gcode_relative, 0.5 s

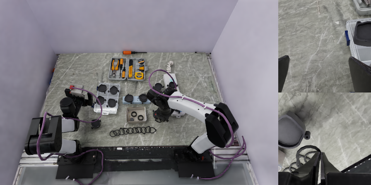R 180 -150 71, 16 -22 -96, -67 -74 6, 3. L 344 301 89, 97 -14 -18, -16 -98 -7, 88. Camera -185 -1 953, 52 -2 -85, -2 -100 1

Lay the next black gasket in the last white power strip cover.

T1 G91 G1 X56.2 Y-36.4 Z14.7 A-4.9 B2.8 C1.7 S0.0
